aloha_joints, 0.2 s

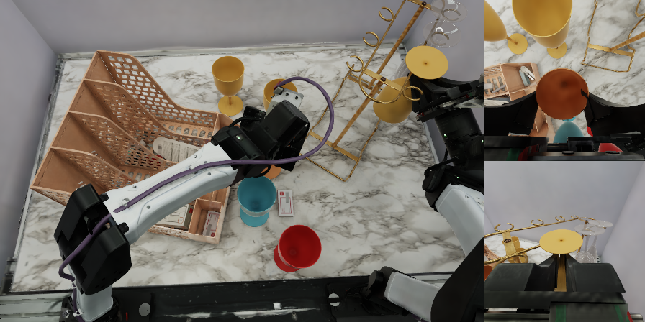R joints -27 78 36 64 -42 12, 396 -374 306, 92 28 27, 27 -96 5, 10. L joints -55 117 98 -32 -20 -21, 341 -87 139, 63 -28 -72, -43 -90 -2, 86. Camera 17 -9 797, 40 -1 -92, -5 -100 -1
[-0.952, 2.034, 1.719, -0.564, -0.346, -0.373, 0.99, -0.471, 1.361, 0.632, 1.115, -0.734, 0.201, 0.12]

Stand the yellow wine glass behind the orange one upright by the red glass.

[-0.959, 2.006, 1.844, -0.695, -0.349, -0.378, 1.00, -0.486, 1.353, 0.628, 1.117, -0.743, 0.207, 0.00]
